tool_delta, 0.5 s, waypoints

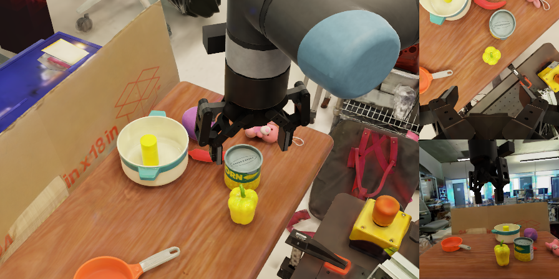R 55 528 495, 0 100 1, 96 0 27, 85. Camera 730, 0 72 70, 100 0 0

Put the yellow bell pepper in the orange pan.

R535509594500499500500
